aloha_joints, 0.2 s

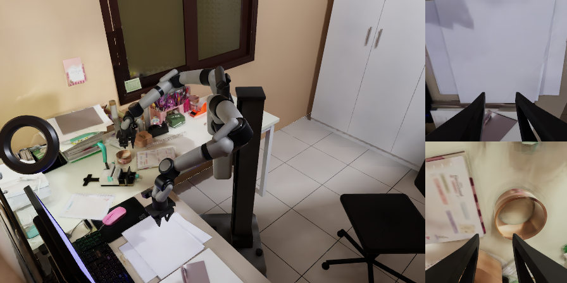R joints -70 35 -75 -87 2 40 -66, 538 -138 97, 0 -1 -100, 100 3 0, 39. L joints -74 101 -86 -115 21 36 -53, 294 447 140, 0 0 -100, -77 -64 0, 35. Torso joints 548. Base. Camera 125 1309 1111, -3 -82 -56, -100 4 0
[-1.298, 1.769, -1.497, -2.001, 0.364, 0.633, -0.924, 0.39, -1.229, 0.605, -1.304, -1.521, 0.036, 0.704, -1.157, 0.44, 0.548, 0.000, 0.000, 0.000]

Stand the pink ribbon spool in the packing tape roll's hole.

[-1.298, 1.769, -1.497, -2.001, 0.364, 0.633, -0.924, 0.40, -1.269, 0.659, -1.372, -1.601, 0.015, 0.704, -1.157, 0.66, 0.548, 0.000, 0.000, 0.000]
